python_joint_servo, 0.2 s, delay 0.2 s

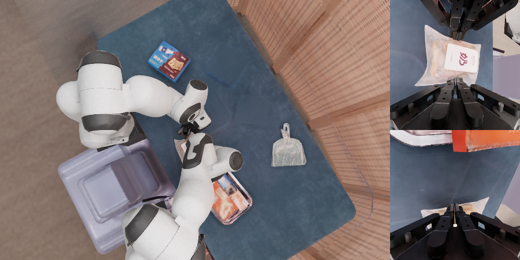R joints 4 10 24 -151 35 144 33, 292 -20 46, -35 27 -90, -93 -20 30, 1. L joints -24 7 5 -156 -50 137 54, 273 69 44, -36 -43 -83, -86 -19 47, 2. Camera 272 -45 1383, 4 9 -99, 92 -39 0
right.servo_j([0.070, 0.170, 0.424, -2.639, 0.612, 2.511, 0.571])
right.gripper.move(0.001)
left.servo_j([-0.420, 0.119, 0.083, -2.722, -0.880, 2.385, 0.937])
left.gripper.move(0.002)

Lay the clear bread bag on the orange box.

right.servo_j([0.055, 0.155, 0.415, -2.660, 0.619, 2.503, 0.542])
right.gripper.move(0.000)
left.servo_j([-0.441, 0.131, 0.057, -2.707, -0.917, 2.396, 0.921])
left.gripper.move(0.000)
